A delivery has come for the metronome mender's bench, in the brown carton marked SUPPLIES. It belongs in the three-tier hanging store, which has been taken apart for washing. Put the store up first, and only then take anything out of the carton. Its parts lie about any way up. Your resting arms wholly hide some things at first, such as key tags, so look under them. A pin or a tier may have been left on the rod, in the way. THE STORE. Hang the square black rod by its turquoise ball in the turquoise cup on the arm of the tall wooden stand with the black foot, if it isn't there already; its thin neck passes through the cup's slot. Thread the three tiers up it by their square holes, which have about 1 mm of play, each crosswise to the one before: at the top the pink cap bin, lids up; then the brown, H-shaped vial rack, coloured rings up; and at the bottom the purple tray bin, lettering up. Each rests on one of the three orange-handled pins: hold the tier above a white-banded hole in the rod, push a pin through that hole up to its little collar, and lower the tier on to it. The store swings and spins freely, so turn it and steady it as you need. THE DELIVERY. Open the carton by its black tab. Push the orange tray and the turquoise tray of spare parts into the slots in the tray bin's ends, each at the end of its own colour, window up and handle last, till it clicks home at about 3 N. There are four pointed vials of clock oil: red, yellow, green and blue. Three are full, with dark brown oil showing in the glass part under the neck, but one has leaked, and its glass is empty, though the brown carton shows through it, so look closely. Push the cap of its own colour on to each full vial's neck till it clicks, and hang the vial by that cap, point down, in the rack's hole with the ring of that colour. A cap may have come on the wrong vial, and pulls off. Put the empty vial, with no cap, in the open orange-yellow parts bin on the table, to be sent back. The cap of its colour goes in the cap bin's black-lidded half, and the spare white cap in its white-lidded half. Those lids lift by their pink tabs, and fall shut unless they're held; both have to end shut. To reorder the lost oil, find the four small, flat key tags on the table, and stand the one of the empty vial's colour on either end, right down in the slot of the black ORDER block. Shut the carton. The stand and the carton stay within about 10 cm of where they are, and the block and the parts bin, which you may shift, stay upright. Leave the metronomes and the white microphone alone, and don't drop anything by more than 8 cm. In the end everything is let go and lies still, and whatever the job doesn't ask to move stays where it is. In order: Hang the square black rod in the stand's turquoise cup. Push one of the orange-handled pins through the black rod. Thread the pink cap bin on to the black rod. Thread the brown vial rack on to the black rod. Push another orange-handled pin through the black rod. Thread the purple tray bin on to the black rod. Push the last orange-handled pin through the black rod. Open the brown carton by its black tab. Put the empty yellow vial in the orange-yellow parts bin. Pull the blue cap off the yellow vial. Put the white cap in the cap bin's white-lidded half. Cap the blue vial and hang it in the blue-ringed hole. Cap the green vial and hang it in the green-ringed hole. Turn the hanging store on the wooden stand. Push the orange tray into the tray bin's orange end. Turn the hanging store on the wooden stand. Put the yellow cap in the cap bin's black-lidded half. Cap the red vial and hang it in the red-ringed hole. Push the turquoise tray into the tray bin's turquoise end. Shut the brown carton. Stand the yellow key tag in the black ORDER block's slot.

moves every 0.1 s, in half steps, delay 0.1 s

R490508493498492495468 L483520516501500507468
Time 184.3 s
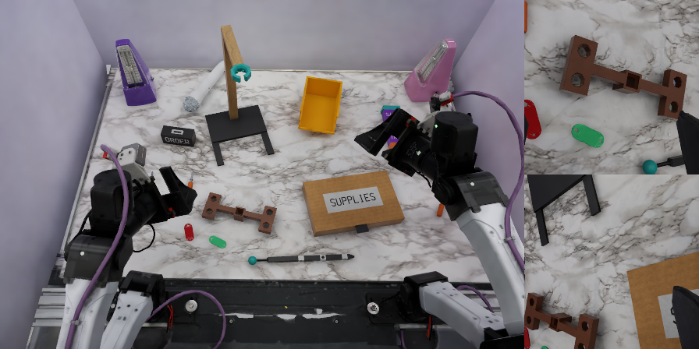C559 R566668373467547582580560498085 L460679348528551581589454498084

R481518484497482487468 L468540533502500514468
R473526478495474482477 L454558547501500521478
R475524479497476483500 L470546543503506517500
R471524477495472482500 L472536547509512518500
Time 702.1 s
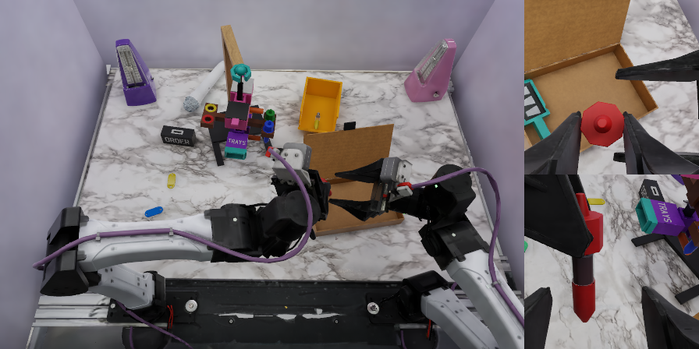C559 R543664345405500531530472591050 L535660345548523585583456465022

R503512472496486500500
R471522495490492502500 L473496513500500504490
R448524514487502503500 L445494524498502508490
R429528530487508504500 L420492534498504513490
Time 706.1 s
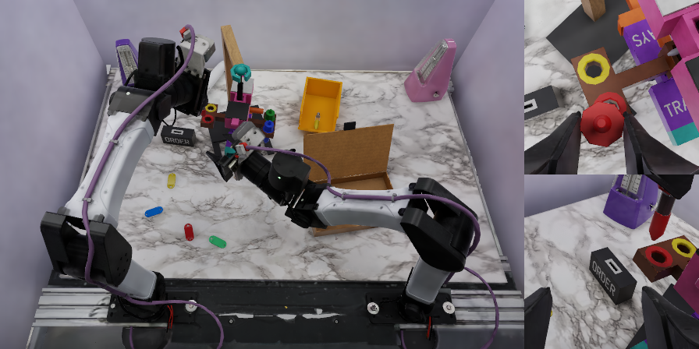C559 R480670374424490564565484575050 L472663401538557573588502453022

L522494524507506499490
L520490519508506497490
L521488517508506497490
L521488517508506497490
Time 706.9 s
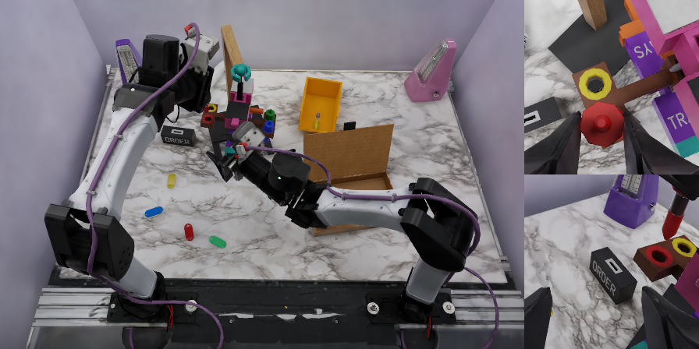C559 R480670374424490564565484575050 L474663404539556574587504451022

L504498502
hold
L504502497
L502502496
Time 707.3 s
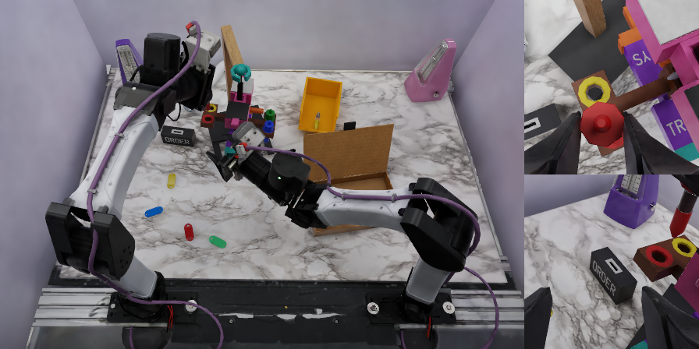C559 R480670374424490564565484575050 L474663405539555574587504451022

hold
hold
hold
hold
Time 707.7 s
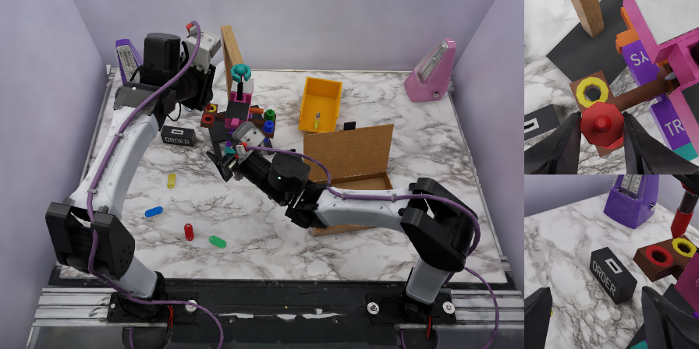C559 R480670374424490564565484575050 L475663405540554574587504450022

L498506495
L498510490
L496512489
L496516485
L496520480
L496518480
L495506482
L498494486
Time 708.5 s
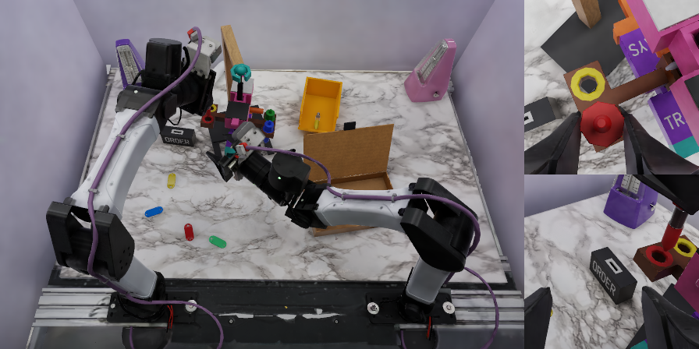C559 R480670374424490564565484575050 L474666404540557572587503450022

L497492487
L497496487
L497498487
L498498490
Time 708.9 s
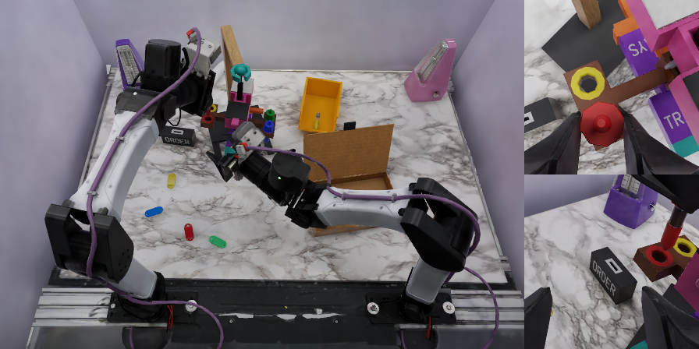C559 R480670374424490564565484575050 L474666403540556573587503450022

L500496496
hold
L500504500
L500506500
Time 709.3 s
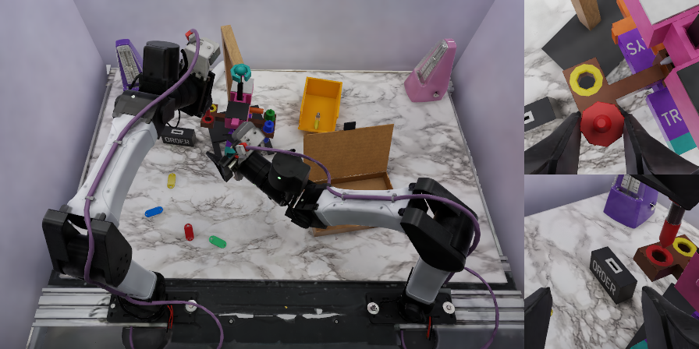C559 R480670374424490564565484575050 L474665402540554574587504450022

L498504499
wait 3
L497510501
L497522501
L497530501
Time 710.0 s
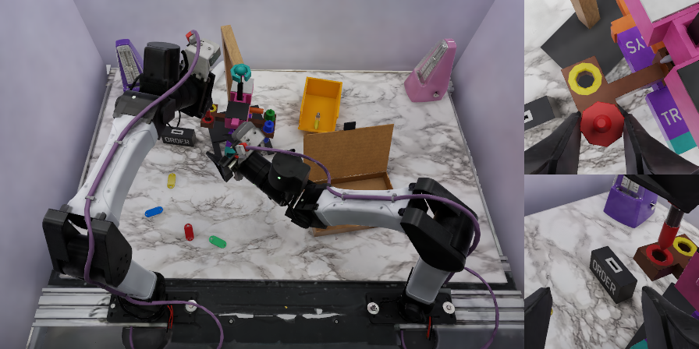C559 R480670374424490564565484575050 L474666402540555573587504450022

L496532503
L496528507
L496528509505500498490
L494528508
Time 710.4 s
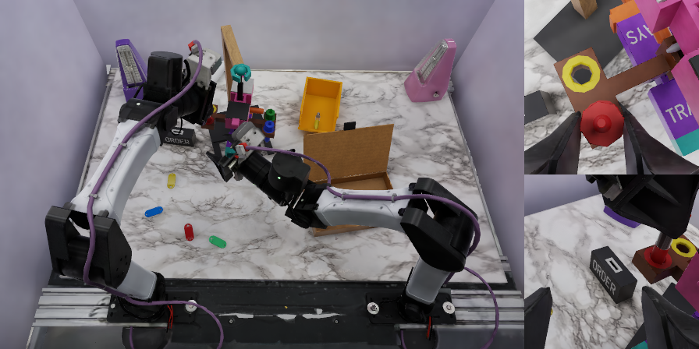C559 R480670374424490564565484575050 L474673402540556572587503450022

L493524510
L495516511
L496508509
L496508509
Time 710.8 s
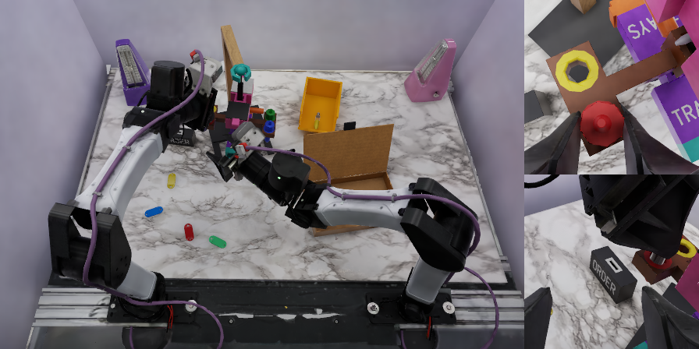C559 R480670374424490564565484575050 L474678402540556573586503450022

L496510507
L497514505
L497514505
L497512505
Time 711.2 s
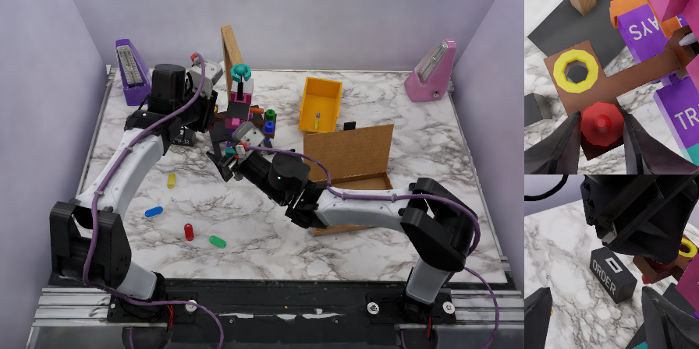C559 R480670374424490564565484575050 L474680403540555573586503450022

L497504505
L497500505
L497500505
L496500504
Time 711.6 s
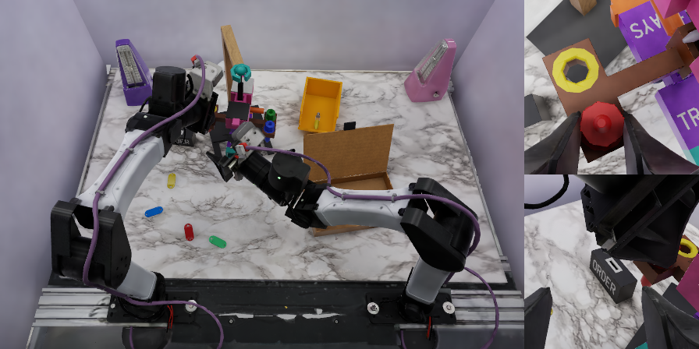C559 R480670374424490564565484575050 L474681403540555573586503450022

L496500503
L496502503
L496502503
L496502503
L497502501
L497504501
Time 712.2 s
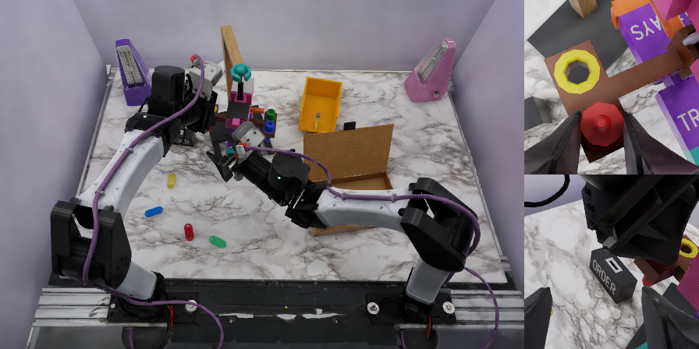C559 R480670374424490564565484575050 L474680403541554574586503450022

L499504502
hold
hold
hold
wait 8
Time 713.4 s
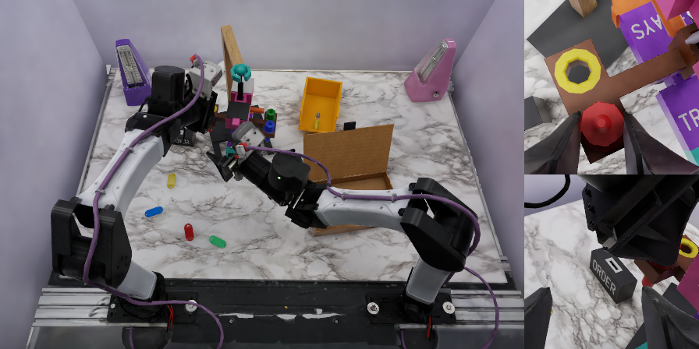C559 R480670374424491564565484575050 L474681403541554573586503450022

hold
R523504480496494494534 L498498499500498500514
R547510463490486488535 L498500499500498500511
R568514444487480482525 L498500499500498500509
R555494452489482490500
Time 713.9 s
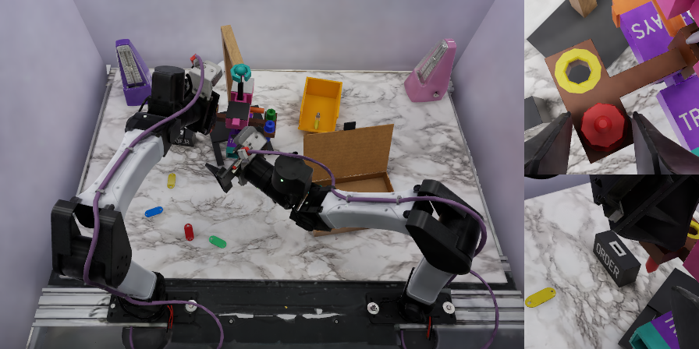C559 R483674371422497562562483577083 L474681403541554573586503450033

R556482454488480492500
R557492452483476489500
R554512458481476484500
R562494475482474487500 L496472494
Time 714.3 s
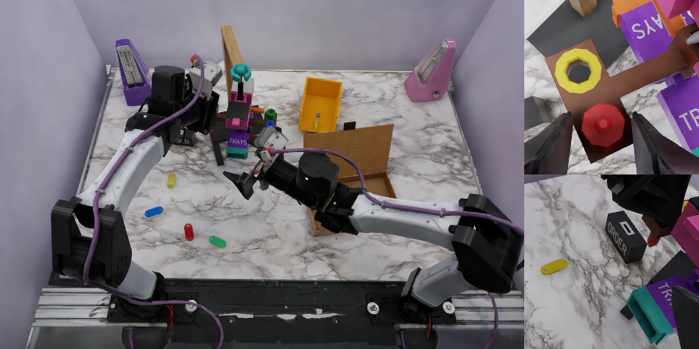C559 R493670365417502555554483582084 L474681403541554573586503450033

R563478494484470488500 L494444486503500499500
R567492518481468484500 L489432477
R564496532481468484500 L486424471
R542494523485468486500 L486434466
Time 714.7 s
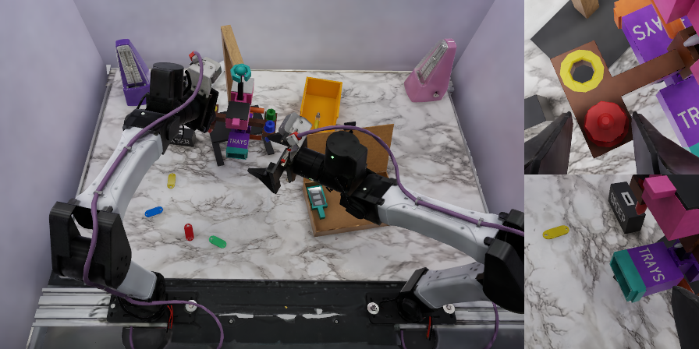C559 R505668369413511548547487587084 L473677403540554574587503450033

R535496524487466487500 L485442459
R531502531487464487500 L485448454
R530506535486468488500 L485452454
R532516547486470488500 L490468466
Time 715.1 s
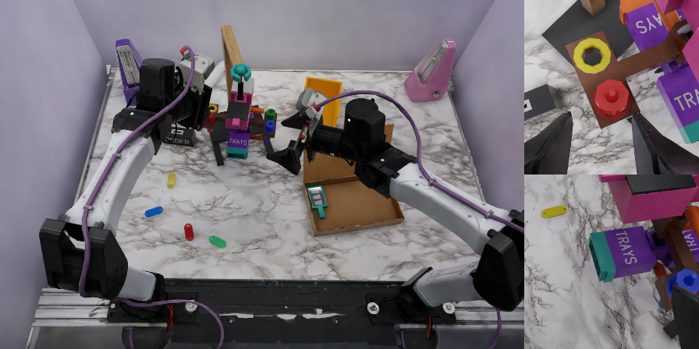C559 R513666377410519538537490592084 L471671399539553575588504452033

R526522546486468488500 L499488479497506501500
R518518540488470492500 L504502488496506500500
R514530545490472493500 L504504491496506500500
R508536542490474493500 L504504491496506500500
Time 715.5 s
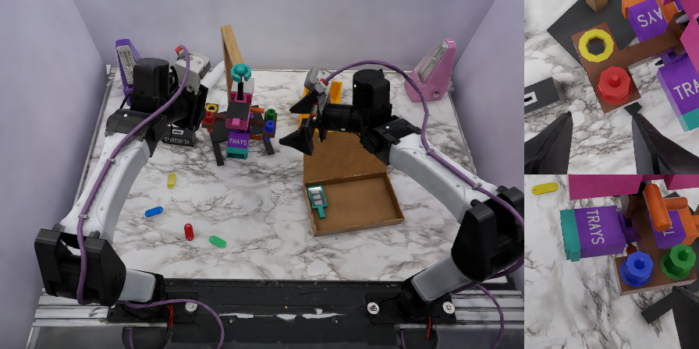C559 R519669387408525529529495596084 L469669397539553576588504452033

R503534544492474494500 L504504491496506500500
R497532541494478495500 L504504491496506500500
R496528531495482497500 L504504491496504500500
R492520521496484498500 L505504489496504500500
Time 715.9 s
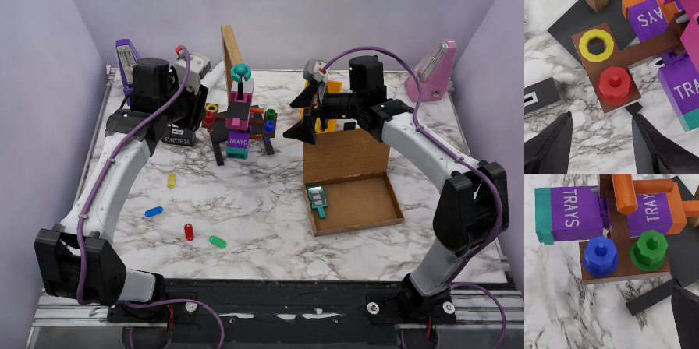C559 R520675396407530521522498598084 L469669397539553575588505452033

R492514516496486498500 L504502491496504500500
R493510514498490499500 L504502493
R496508513498490499500 L504498496
R496510513497492501500 L503496499
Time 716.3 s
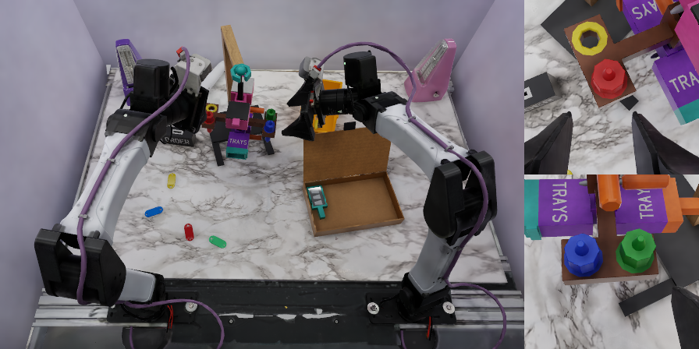C559 R519678399407532517518499598084 L470670396540555574587504450033

R495508515497492501500 L502494501
R497510514497492501500 L501492503
R496506512497492501500 L501492503
R497502505497492501500 L501492503
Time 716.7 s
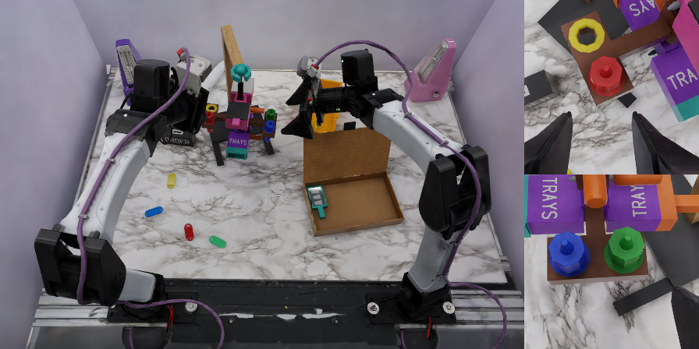C559 R519680402407533516517499599084 L470670396540555573587503450033

R497500501497494501500 L501496503
R496498498498494504500
R496498498498494504500
R496498498498494504500
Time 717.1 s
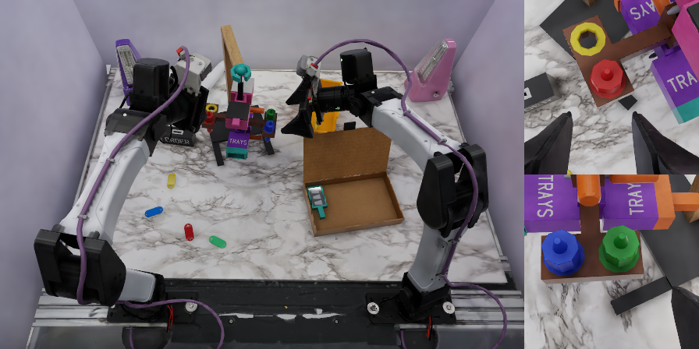C559 R519680402407533516517499599084 L470669396540555574587504450033

R497498501499494502500
hold
hold
hold
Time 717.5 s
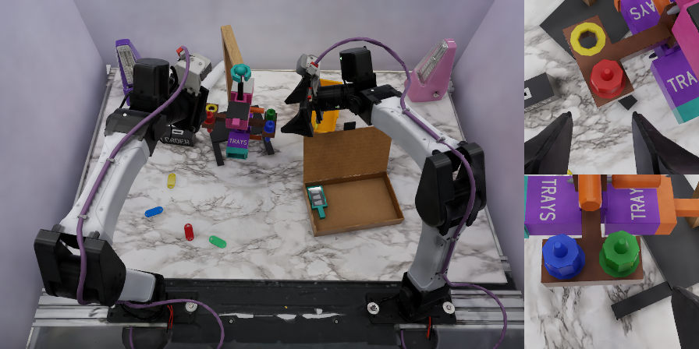C559 R518680403406532513514500599084 L470669396540555574587504450033

hold
hold
hold
hold
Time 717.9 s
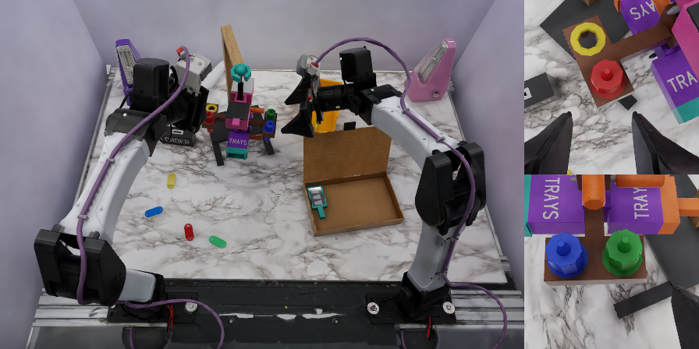C559 R518680402406532513513500599084 L470669396540555574587504450033

R488514496498500504500 L504516475501494498504
R479530492496498509500 L507530450499488497500
R470544488496496513500 L508544426498482499500
R473548487494496513500 L505530436499482497500
R469542491494496513500 L503520439504478497500
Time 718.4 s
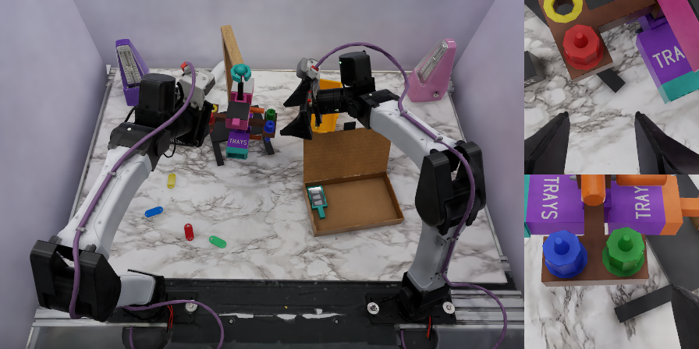C559 R518683402405530512513501599084 L472675388538557573587503451036

R462530495498496513500 L503524441504476496500
R461528494500496513500 L505540431501476498500
R455520500502500510500 L518540433500472496500
R451508509503502508500 L529538443502468496500
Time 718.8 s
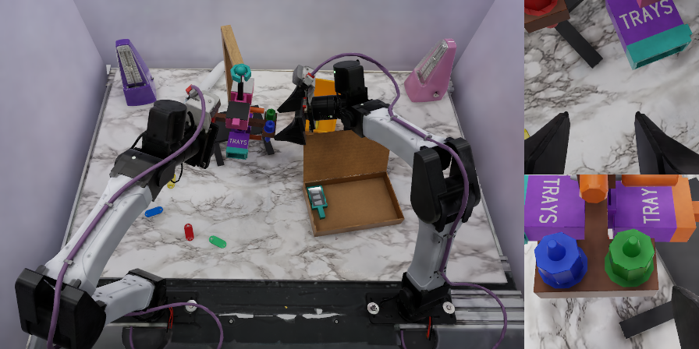C559 R514688402404525511512503599084 L475679378535556575590503456036

R454498513504504504500 L529538456502468496500
R471496513504506504500 L533544470499466497500
R491494513505506503500 L532544480501462498500
R503492513504506502500 L542544483501462498500
